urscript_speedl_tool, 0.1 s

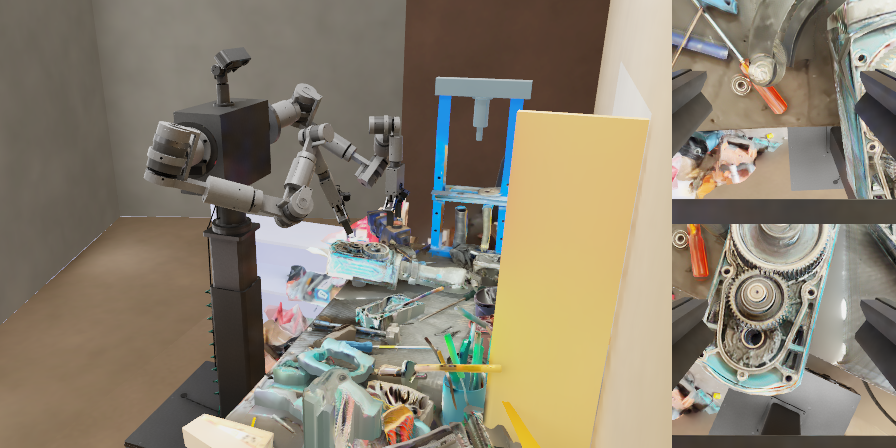R 44 699 1880, 40 91 9, 7 7 -100, 74. L 208 717 1998, 1 100 0, -39 0 -92, 74. Camera 925, 0 34 94, 100 0 0

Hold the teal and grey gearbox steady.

speedl(in_tool([-0.017, -0.026, 0.005, 0.03, -0.01, -0.01]), a=5) # right
rq_move(0) # right
speedl(in_tool([0.000, 0.000, 0.000, 0.00, 0.00, 0.00]), a=5) # left
rq_move(0) # left
